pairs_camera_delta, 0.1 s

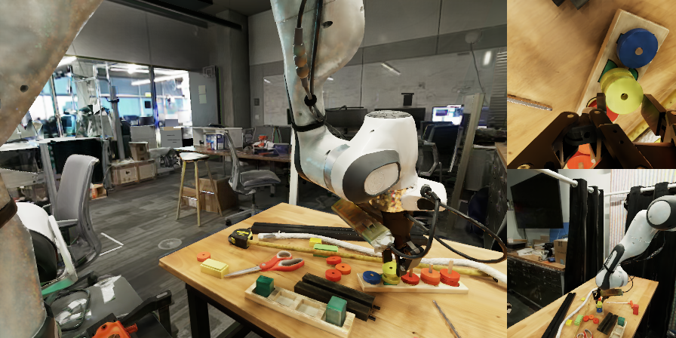R 307 210 607, 22 89 39, -27 -33 90, 35. Camera 387, -2 -98 -20

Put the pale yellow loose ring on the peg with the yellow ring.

position x=+0 y=+2 z=+0 rotation rx=-0.2 ry=+0.0 rz=-0.1 grip=-35
